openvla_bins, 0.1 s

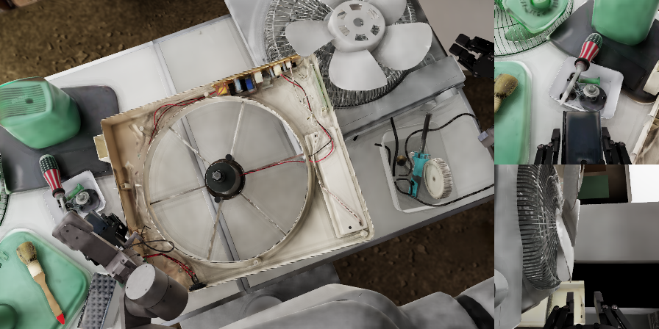R 405 -227 920, -79 -57 21, -5 -29 -96, 25. L -295 129 947, -58 -30 76, 62 -77 16, 51. Camera 1017, 0 -21 -98

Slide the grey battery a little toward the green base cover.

128 128 128 128 128 128 97 126 131 127 128 126 117 35
